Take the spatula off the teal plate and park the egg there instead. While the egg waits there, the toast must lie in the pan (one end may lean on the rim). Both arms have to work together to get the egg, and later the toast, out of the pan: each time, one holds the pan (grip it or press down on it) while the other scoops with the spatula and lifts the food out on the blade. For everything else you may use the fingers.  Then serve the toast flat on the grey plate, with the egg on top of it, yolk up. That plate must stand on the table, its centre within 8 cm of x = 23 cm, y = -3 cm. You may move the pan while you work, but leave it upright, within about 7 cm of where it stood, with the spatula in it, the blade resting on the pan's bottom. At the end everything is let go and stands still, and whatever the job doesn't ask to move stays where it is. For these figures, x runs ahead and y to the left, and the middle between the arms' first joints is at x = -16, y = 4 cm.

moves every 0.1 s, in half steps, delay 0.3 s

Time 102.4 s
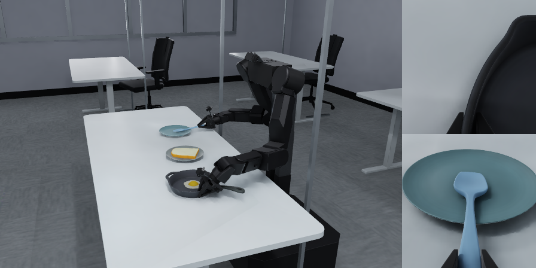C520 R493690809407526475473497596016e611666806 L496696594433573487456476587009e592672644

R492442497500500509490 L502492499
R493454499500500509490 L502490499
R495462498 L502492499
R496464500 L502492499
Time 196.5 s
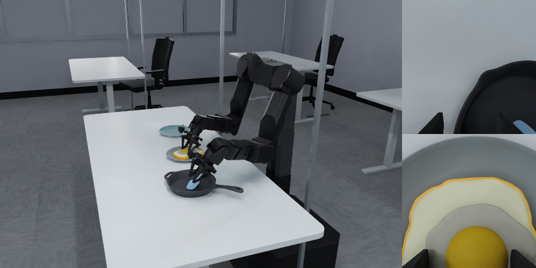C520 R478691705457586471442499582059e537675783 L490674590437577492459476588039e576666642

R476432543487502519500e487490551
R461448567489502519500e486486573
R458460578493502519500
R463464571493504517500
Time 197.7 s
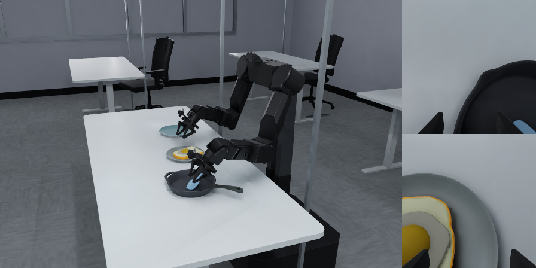C520 R470676724442570458442501581059e537672804 L490674590437577492459476588039e576666642

R490484520498502505500
R491486522498500505500
R487480519497500508500
R487484524501502506500
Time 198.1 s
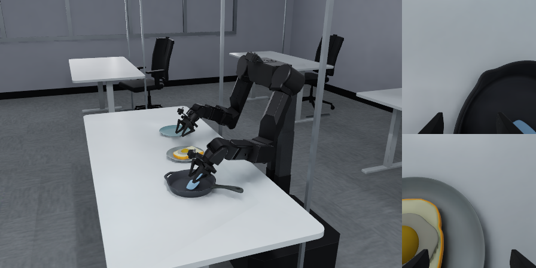C520 R468675727440568457442500581059e538671807 L490674590437577492459476588039e576666642

R492486515
R494486510
R494486510
R495486507
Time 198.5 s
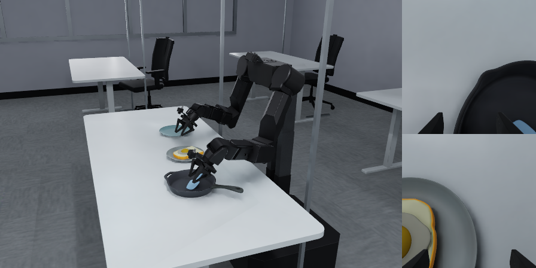C520 R467674728440567457442500581059e538670809 L490674590437577492459476588039e576666642

R495486509
R495490507
R495494504
R496496502
R498496501
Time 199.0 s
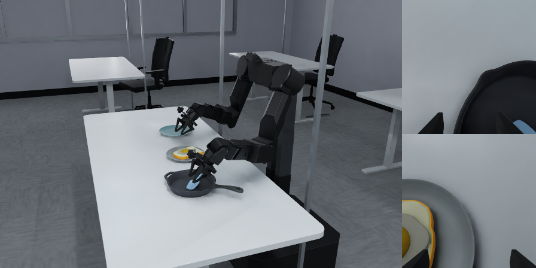C520 R467673729439566457442499581059e538670809 L490674590437577492459476588039e576666642

hold
hold
hold
hold
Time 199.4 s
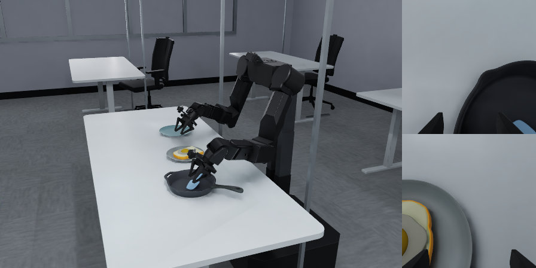C520 R467673729438566457442499581059e538670810 L490674590437577492459476588039e576666642

hold
hold
hold
hold
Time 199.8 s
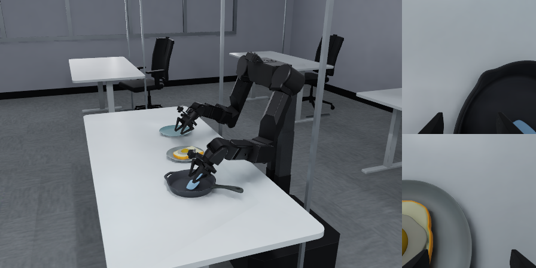C520 R467673730438566457442499581059e538670810 L490674590437577492459476588039e576666642

hold
hold
hold
hold
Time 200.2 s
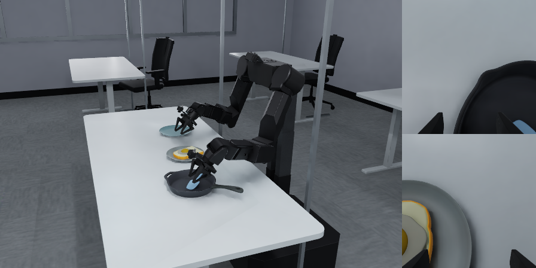C520 R467673730438566457442499581059e538670810 L490674590437577492459476588039e576666642

done
